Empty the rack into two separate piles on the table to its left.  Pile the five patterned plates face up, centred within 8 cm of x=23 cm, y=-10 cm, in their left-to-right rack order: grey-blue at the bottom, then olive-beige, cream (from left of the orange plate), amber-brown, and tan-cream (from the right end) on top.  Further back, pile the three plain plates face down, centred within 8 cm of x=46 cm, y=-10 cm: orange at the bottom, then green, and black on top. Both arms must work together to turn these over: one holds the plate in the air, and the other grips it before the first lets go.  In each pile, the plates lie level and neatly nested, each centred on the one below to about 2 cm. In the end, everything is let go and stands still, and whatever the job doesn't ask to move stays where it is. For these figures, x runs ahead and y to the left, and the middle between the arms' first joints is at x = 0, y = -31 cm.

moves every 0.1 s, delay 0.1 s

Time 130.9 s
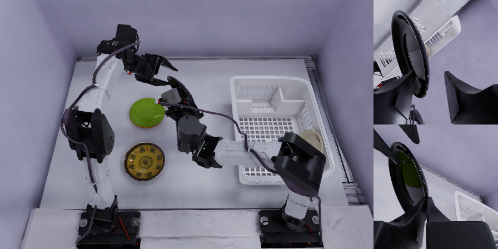C560 R504676381492499600584447506005 L491677401568569523531444577028

L500500500500500500485
L500499501501500500492
R500502499 L500499501501500500495
R500502499 L500499501501500500495
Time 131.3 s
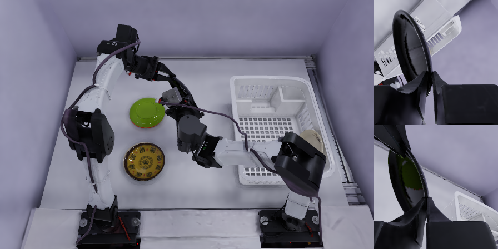C560 R504676381493499600585448506005 L491677400568569523531444577006

R500502499 L500499501501500500495
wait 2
R500502499500500499540
R500502499500500499540
R500502499500500499537
R500502499500500499507
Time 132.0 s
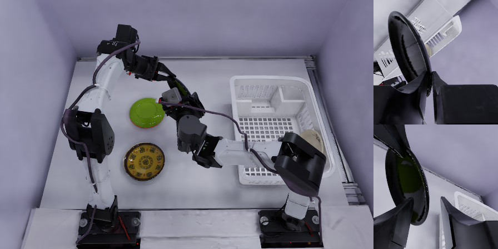C560 R504676381493499600585447506043 L491677401568569523531444577005

hold
hold
hold
hold
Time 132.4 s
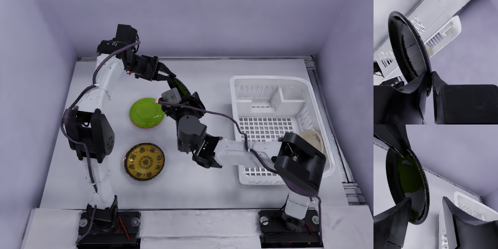C560 R504676381492499600584447506048 L491677401568569523531444576005

R499499494
R498497487
R496492474 L496502500501500499496
R497487464 L492504501504499499496
R502487472 L492504500503499499496
R518487474496504501495 L488503500507499498496
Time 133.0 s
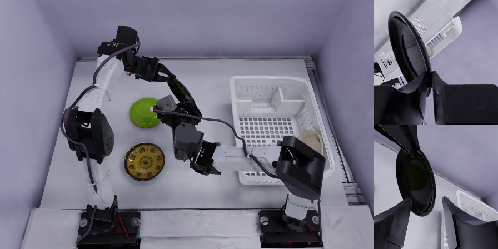C560 R500674373489499599584447508048 L491679400568569523531444577005

R533491477491506501495 L482501504510498498496
R538495478489506501500 L479502504511498497496
R544499479488507502500 L478501506513499497496
R546508482486507501500 L479501506515500497496
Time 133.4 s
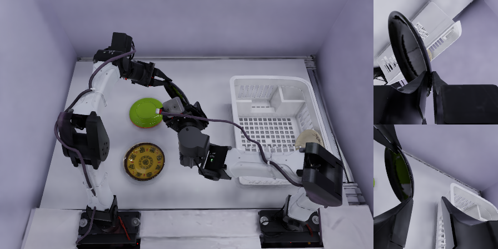C560 R506668366491503600586450509044 L487681400568568528529440575005

R550517484485508499500 L480501505515500497496
R541519488487507497500 L485499505513501497496
R544518490488508498494 L484497506514501497496
R547516491488509499494 L483497506514501497496
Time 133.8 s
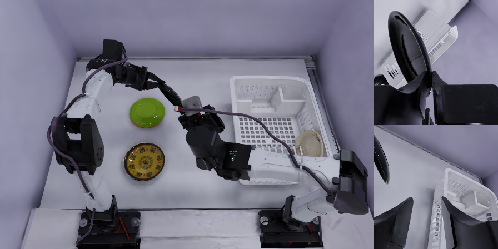C560 R517668361494514599588454512043 L481683400568564536526433570005

R552513490487510500495 L480500503514500497496
R544508493490509501500 L483498503512500497496
R544506492490508502500 L483497504513501498496
R544505492490508502500 L483496505515501497496
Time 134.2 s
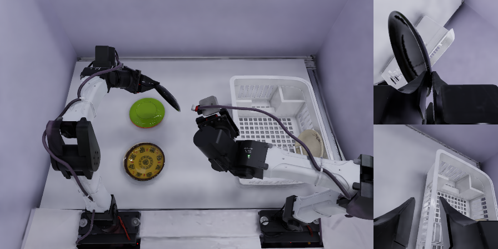C560 R530671358500524597588454511038 L476685400568560543523427564005

R550505491489509502500 L480498504515501497496
R541502493491508502500 L483498503513501498496
R541503492491509502500 L483496504514501498496
R542505492491509502500 L483496504515501498496
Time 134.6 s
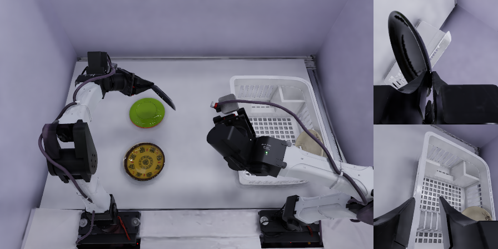C560 R542672356506533594590457510038 L471686401568554549521421558005

R549506491489510502500 L480498502515501498496
R541503493492509502500 L482497503513501498496
R542505491492509501494 L483497503514501499496
R542508491491509500494 L483497503514501499496
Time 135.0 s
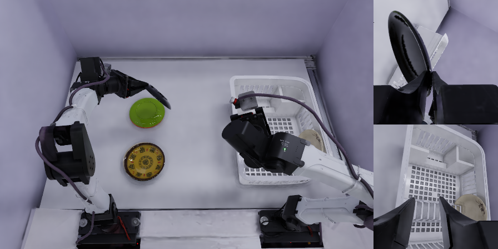C560 R554673354512540591591460506037 L466687401568549554519416551005

R548511491489510500495 L481499502515501498496
R541509492491509499500 L483498502513501499496
R541512490491508499500 L483499502514500499496
R541516489489508498500 L484499502515501499496
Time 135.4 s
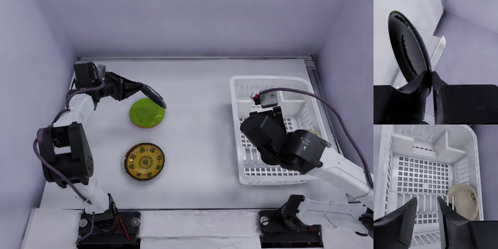C560 R566672353518546587593463501032 L461689401568543559516412545005

R547518489488509498500 L482500502516500499496
R539514491490508497500 L484499503514500499496
R537515490489506496500 L485500503514500499496
R537518491488506496500 L487502503514500499496
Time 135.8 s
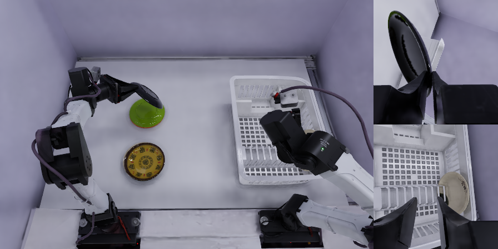C560 R578675351524552582594466494032 L456690401568536564515408536005

R545521491487507496500 L485506502514500498496
R536517491489506497500 L486505503512500498496
R533516492489504498494 L487508504512500498496
R532518494489503498494 L488513505512499498496
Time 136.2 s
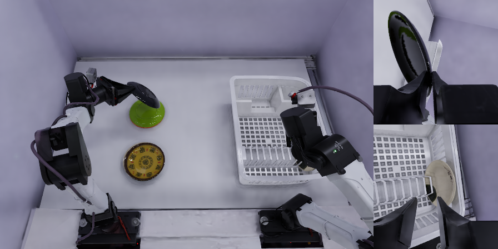C560 R591678348532558575593465487030 L453690401567526569514404523005

R540522494487506499495 L488521504511499498496
R529518497490504499500 L489520504508499498496
R522517501492501500500 L491517504509499499496
R517517504493499501500 L493513504509499499496
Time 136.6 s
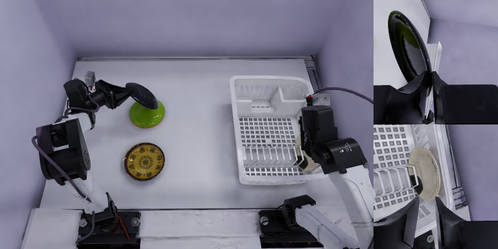C560 R603683345540565565591462482026 L451695401567521571512402517005

R519519504494501501500 L494515503509499499496
R519517504495502501500 L493516503507498499496
R513514506496500501500 L493514503506498499496
R509510506497500501500 L493511503505498499496
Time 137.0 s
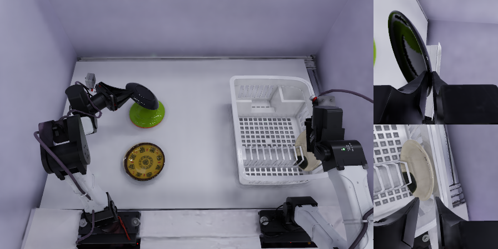C560 R609688345541569559591462481026 L451698401567515572511401510005

R507510507 L493511503503499500496
R505511507 L494514502
R505513506 L494516501
R505512506 L494518501
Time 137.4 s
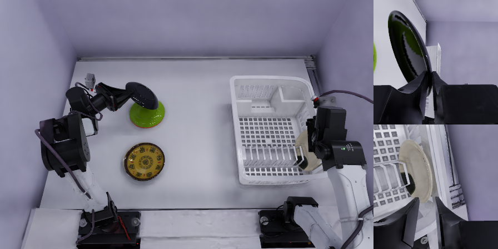C560 R611690345541570559591462482026 L451698402567512573511401506005

R506511506 L494520501
R505511507 L494520501
R505508506 L494517501
R503505505 L494514501
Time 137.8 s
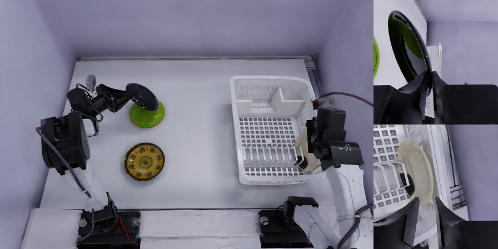C560 R612692346540570558591462483026 L451700402567512573510401506005

R503503504 L494512501
R502504503 L494512501
R502504503 L494512501
R503504503 L495511501
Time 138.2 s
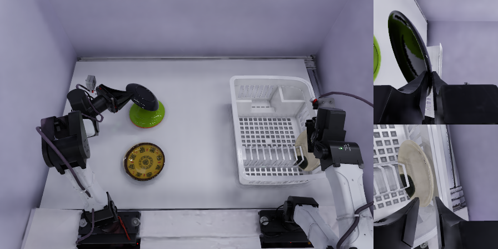C560 R612693347540570559591462483026 L450701402567512573511401506005

R502503502 L497507500
R502502502 L499502500
R500502501
hold
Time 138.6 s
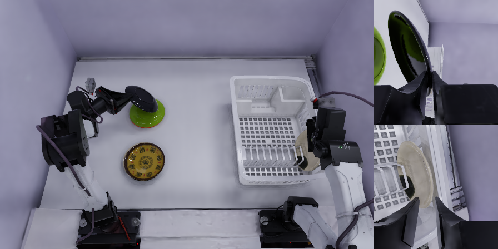C560 R612694347541571558591462482026 L449704402567512574510401508005

hold
hold
hold
R503503500500499501500
R507506501
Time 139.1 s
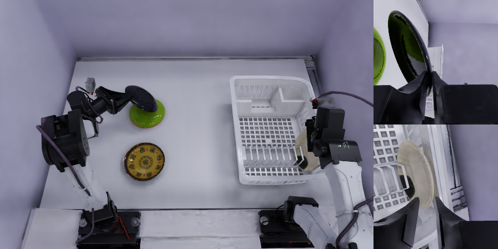C560 R612694348540571558591462483026 L449704402567512574510401507005

R509509502500498502500
R508509504500497502500
R507513506501496502500
R506516508501496501500
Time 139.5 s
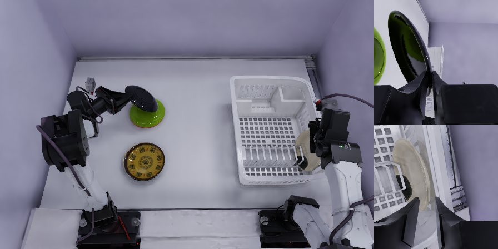C560 R616697347540572557591464482026 L449704402567512574510401507005

R506519508501497500500
R504513508501497500500
R504508509502498500500
R504506508
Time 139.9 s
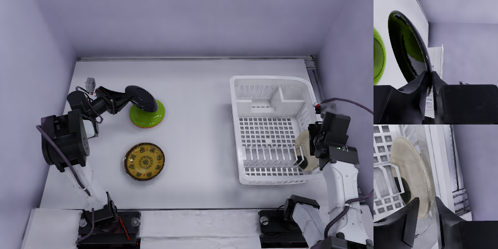C560 R617703348538573557592465483026 L449704402567512574510401507005

R501504506502498498493
R498503504501498497493
R494502502499499494491
R492502500498500492495
